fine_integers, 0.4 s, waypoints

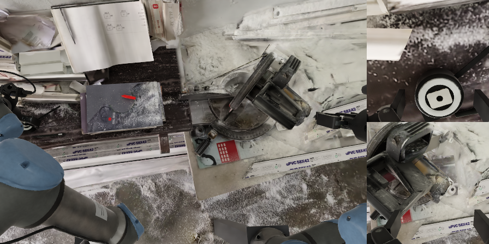R 379 -368 423, 47 0 -88, -2 -100 -1, 88. L 486 603 26, 0 -1 -100, -18 -98 1, 82. Camera 182 68 1030, 29 -7 -95, -3 -100 7
37926,-36837,42277,-30430,351,-7531,8760,48594,60307,2561,31224,-2769,23,8193

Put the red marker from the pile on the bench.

37928,-36837,42280,-30430,350,-7532,8760,49079,58400,10037,31359,-1717,-10,8150
